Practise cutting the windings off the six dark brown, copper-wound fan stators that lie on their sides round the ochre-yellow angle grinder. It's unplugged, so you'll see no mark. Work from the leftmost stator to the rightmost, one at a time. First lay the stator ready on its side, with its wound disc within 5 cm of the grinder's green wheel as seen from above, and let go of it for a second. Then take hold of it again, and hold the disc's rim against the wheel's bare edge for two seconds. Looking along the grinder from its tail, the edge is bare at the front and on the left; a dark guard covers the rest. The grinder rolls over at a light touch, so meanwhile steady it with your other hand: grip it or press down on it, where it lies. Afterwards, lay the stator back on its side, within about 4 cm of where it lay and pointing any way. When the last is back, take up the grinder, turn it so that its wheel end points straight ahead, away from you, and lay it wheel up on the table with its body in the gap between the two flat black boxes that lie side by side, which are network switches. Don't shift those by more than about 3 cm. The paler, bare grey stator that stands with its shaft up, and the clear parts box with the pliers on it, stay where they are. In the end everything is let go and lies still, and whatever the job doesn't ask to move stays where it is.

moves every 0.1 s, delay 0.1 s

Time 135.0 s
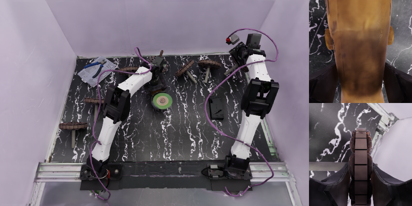C560 R614705445501567574577452542029 L494732406501595531594489531065

R470313470556468473490 L502504502
R452331467553463475490 L502503502
R438348472550459477490 L502503502
R427363480549456480490 L502504502
R418378485547455482490 L502503501
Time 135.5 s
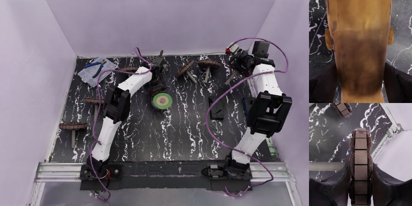C560 R601692421480565573560449562029 L494732406501595531594489531065

R410389488546454486490 L502503501
R406396489545453489490 L502504502
R406398491545454493490 L502504502
R409398492546456495490 L502504502
R410397492547458498490 L502504502
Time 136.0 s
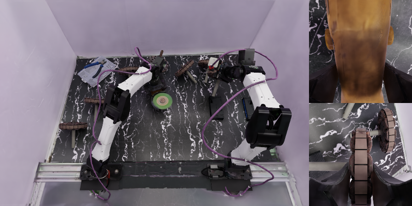C560 R571692406452566558529450582029 L494732406501595531594489531065

R410399491547458501490 L502504502
R410403489547458505490 L502503502
R411409486546457508490 L502503502
R421421491545460511490 L502504502
R430431496545462512490 L502503502
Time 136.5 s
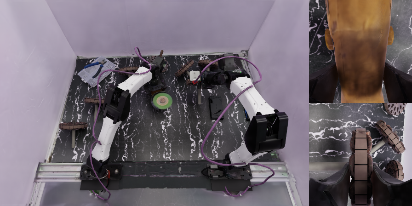C560 R544692393434565538496447585029 L494732406501595531594489531065

R449442509544469514490 L502503501
R463448522544474515490 L502504501
R473446533545481516490 L502504501
R475443540545484516490 L502504502
R474440543544485517490 L502504502
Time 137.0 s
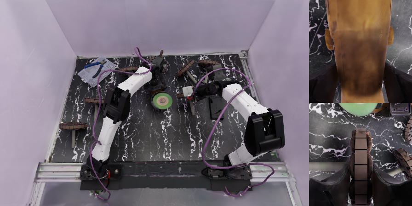C560 R535704384428566523479449583029 L494732406501595531594489531065

R474438543542485517490 L502504502
R474441543541486517490 L502503502
R474446542539486517490 L502503501
R478462535531488514490 L502503502
R482476529523490512490 L502504502
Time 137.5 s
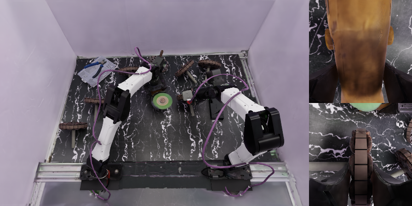C560 R535711385428565525479445581029 L494732406501595531594489531065

R489483520513494508490 L502504502
R495487514506497504490 L502503501
R500493508500499501540 L502503502
R505500503494501498540 L502504502
R504500503494501498540 L502504502
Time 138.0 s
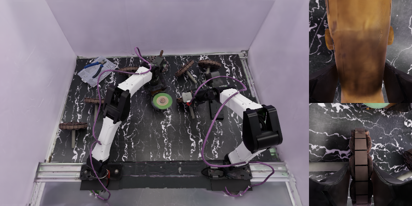C560 R535713385428565524479447582048 L494732406501595531594489531065

R506509497492501498512 L502503501
R506517493491501498507 L502503502
R505516494492501499500 L502504502
R504515496493501499500 L502504502
R504515496493500499500 L502504501
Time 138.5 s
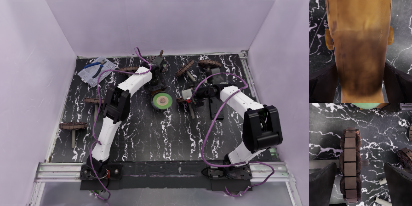C560 R536711386429566524479447582076 L494732406501595531594489531065

R504514497494500499500 L502503501
R502512498495500499500 L502504502
R500508499497500500500 L502504502
R498502500 L502504502
R498498501 L502503502
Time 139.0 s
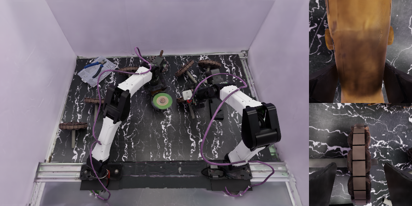C560 R537715385430568520479453586076 L494732406501595531594489531065

R498498501 L502504502
R498498501 L502503502
R498498501 L502504502
R498498501 L502503502
R498499501 L502504501
L502503501
L502504501
L502504502
R497500498500498501480 L502504502
R495500496500498501480 L502504502
R496500496500498500474 L502503502
R497500497500498500487 L502503502
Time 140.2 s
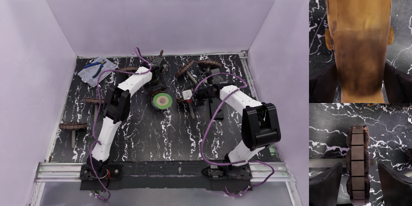C560 R537714385430568521479453585055 L494732406501595531594489531065

R497500497500498500491 L502504501
R497500497 L502503501
R497500497 L502504502
R497500497 L502504502
R497500497500499500460 L502504502
R499500498500499500460 L502504502
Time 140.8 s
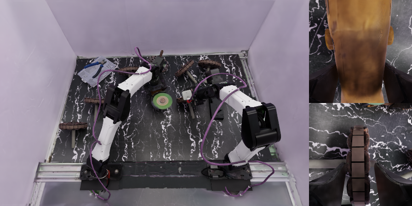C560 R536714385430568520478452585039 L494732406501595531594489531065

R499500498500500500468 L502504502
R500499499500500501472 L502503502
R500500499500500501472 L502503501
R499499499500500501472 L502503501
R488460517517495508490 L502504501
R476419535534491516490 L502504502
R476420535534491515490 L502504502
R477422533532492515490 L502503502
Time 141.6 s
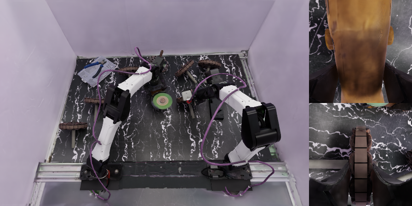C560 R536714384430568520477452585029 L494732406501595531594489531065

R477423533532492515490 L502504502
R477423533532492515490 L502504502
R488434534522496510490 L502504502
R498445535513500504490 L502503501
R498446535513500504490 L502504501
R496448535516499505490 L502504502
R495449534521499507490 L502504502
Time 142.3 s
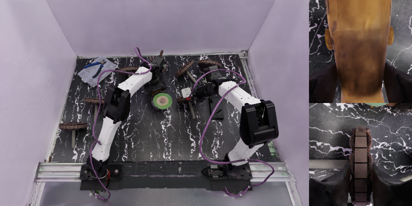C560 R536714384431571515476459588029 L494732406501595531594489531065

R494449533522498508490 L502503502
R493449534522498508490 L502504502
R493449533522498508490 L502504502
R487451531522498508490 L502504502
R480456526521498507490 L502503501
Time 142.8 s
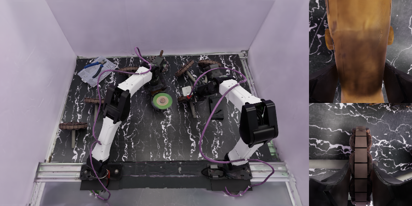C560 R538712386432571515477459588029 L494732406501595531594489531065

R473463518518497507490 L502503502
R471469512515498506490 L502504501
R467469508514497507490 L502503502
R466469508514498507490 L502503501
R469470508514498508490 L502504502
